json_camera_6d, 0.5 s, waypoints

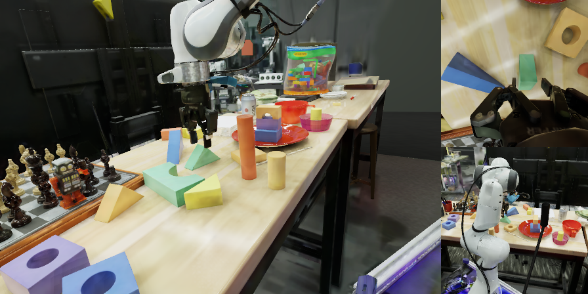R -56 -12 705, 8 94 33, 68 19 -71, 58. Camera 275, -8 -94 -32
{"arm": {"position": [-0.056, -0.012, 0.705], "rotation": [0.731, -0.277, 0.624, 0.678, 0.192, -0.709], "gripper": 0.058}}

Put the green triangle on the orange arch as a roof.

{"arm": {"position": [-0.053, 0.016, 0.714], "rotation": [0.723, -0.278, 0.633, 0.686, 0.187, -0.703], "gripper": 0.057}}
